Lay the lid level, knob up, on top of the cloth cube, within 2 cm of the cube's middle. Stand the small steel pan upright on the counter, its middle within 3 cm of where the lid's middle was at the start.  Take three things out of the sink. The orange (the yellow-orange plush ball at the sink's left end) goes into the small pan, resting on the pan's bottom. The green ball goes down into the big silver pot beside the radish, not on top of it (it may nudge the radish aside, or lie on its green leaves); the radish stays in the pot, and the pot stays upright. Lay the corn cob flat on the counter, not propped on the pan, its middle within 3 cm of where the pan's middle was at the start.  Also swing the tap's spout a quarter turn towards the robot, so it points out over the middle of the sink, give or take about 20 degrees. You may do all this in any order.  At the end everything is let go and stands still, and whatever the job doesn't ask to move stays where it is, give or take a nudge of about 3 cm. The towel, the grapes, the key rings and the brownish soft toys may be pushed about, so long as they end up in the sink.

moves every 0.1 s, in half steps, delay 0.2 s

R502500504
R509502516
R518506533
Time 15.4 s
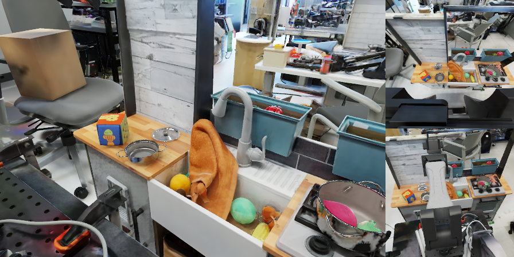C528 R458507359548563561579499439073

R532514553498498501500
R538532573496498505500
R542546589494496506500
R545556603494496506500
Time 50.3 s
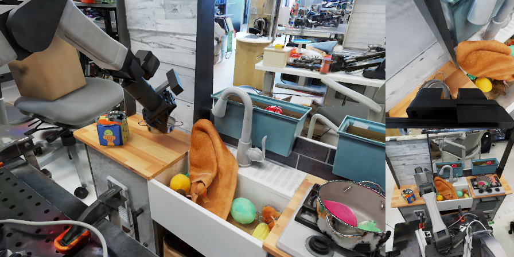C528 R479599424555578529522520405004

R492490514
R492492514
R492492514
R493492513
R496492509
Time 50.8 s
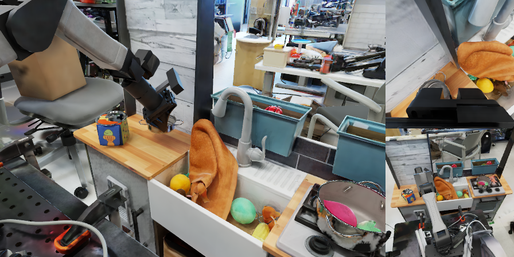C528 R479598425556577530522521405004

R500496504
R503496501
R504496500
R503498501
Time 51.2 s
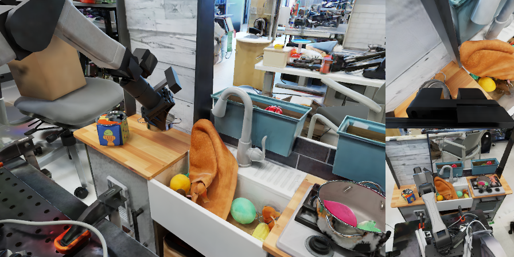C528 R478598427556577531522522405004

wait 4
R505512497498500501496
R510524497495502503496
R509534500496502502496
R505542497
R504544495496500502496
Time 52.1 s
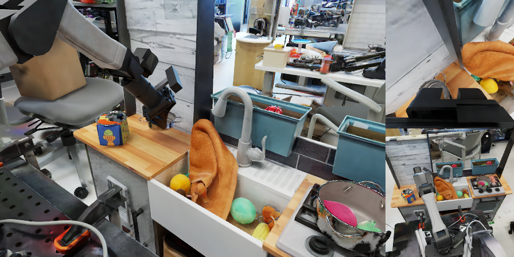C528 R479598428557576532522523405004

R505534497
R505524497500500500496
R505518497
R505518497
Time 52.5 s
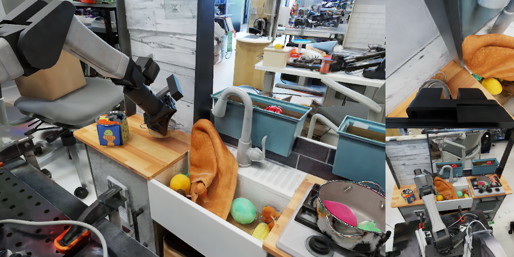C528 R479604429556577531522522405004

R502526492
R501530490
R501524490
R503512494
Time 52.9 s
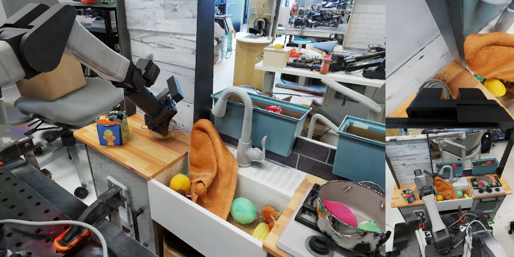C528 R479606429557576532522524405004

R505504497
R505502497
R504504495
R503506494
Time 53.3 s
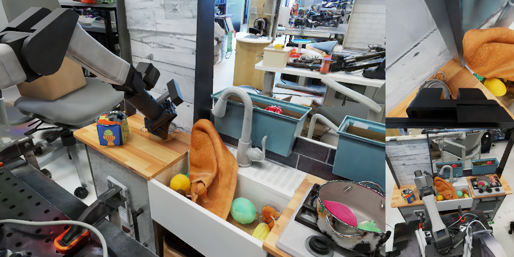C528 R479607429556576531522523405004

R503506494
R503506494
R502506495
R498504496
R497504499
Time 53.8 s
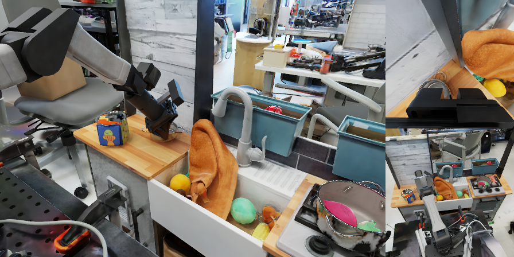C528 R480607429557576531521523405004

R497504499
R497502499
hold
hold
hold
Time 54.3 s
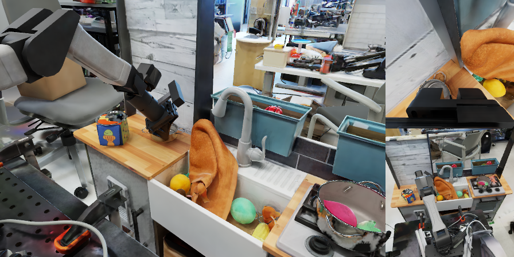C528 R480608428557576531521523405004

R497500499500500500523
R498500501500500500523
R497500499500500500520
hold
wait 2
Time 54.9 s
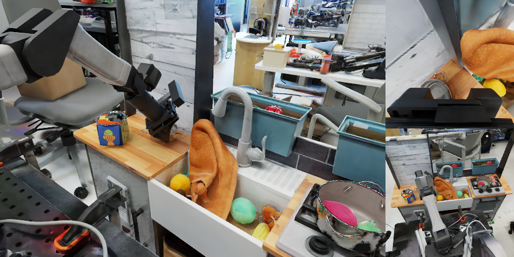C528 R480608428557576531521523405027

R504454511505500497500
R509406525511500494500
R504398511507500496500
R500388500502500499500
R502370492
R505364488
R517378468508508498507
